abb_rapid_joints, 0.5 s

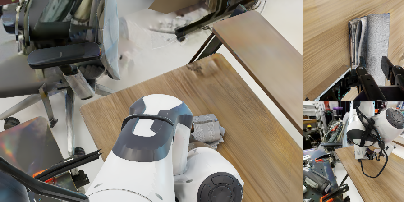R joints -54 60 49 -123 6 168 -11, 587 85 66, 22 63 -75, 24 71 66, 32. Camera 330 -294 843, 25 54 -80, 91 -42 0
MoveAbsJ [-54.2,59.6,48.6,-123.1,6.4,168.1,-10.7], vmax, fine, tool0;
g_MoveTo 32.5;

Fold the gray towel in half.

MoveAbsJ [-33.8,28.7,37.2,-125.8,3.4,155.6,15.1], vmax, fine, tool0;
g_MoveTo 88.0;
